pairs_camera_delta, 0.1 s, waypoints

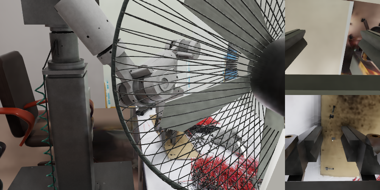R 95 172 952, 0 95 31, 98 -6 21, 28. L 80 -255 1477, -7 94 32, -98 -2 -18, 74. Camera 476, 0 -95 -30

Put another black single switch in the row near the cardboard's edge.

R: position x=+0 y=+2 z=+0 rotation rx=+0.0 ry=+0.8 rz=+0.3 grip=+1 | L: position x=+0 y=+0 z=+0
